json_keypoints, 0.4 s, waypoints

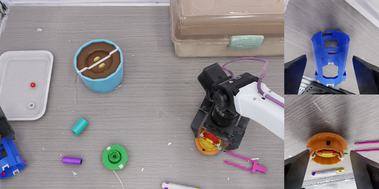R 248 -151 32, 0 -2 -100, -45 -89 2, 79. L 217 447 69, 21 15 -97, 56 -83 -1, 89. Camera 0 8 856, 42 4 -90, 2 -100 -4
{"right": {"points": [248.0, -148.0, 151.8, 270.3, -106.8, 30.8, 225.5, -194.6, 32.8]}, "left": {"points": [192.3, 428.7, 184.9, 247.5, 401.7, 68.3, 186.5, 492.2, 69.5]}}

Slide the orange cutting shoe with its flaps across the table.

{"right": {"points": [248.4, -149.2, 150.8, 274.8, -108.4, 30.3, 221.8, -192.7, 31.3]}, "left": {"points": [191.6, 427.7, 185.3, 247.7, 401.0, 68.9, 186.4, 492.0, 70.2]}}
